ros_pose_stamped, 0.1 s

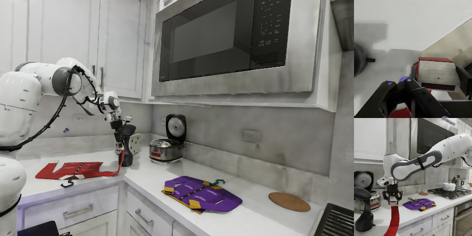R 553 317 196, 21 -16 -96, -58 -81 1, 53. Camera 29 -705 440, 70 71 -4, 71 -70 7
pose: {position: {x: 0.5526, y: 0.3166, z: 0.1962}, orientation: {x: 0.944, y: -0.302, z: 0.128, w: 0.044}}
gripper: {position: 0.0533}

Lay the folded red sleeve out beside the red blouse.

pose: {position: {x: 0.5849, y: 0.3048, z: 0.1902}, orientation: {x: 0.950, y: -0.303, z: 0.067, w: 0.024}}
gripper: {position: 0.0136}
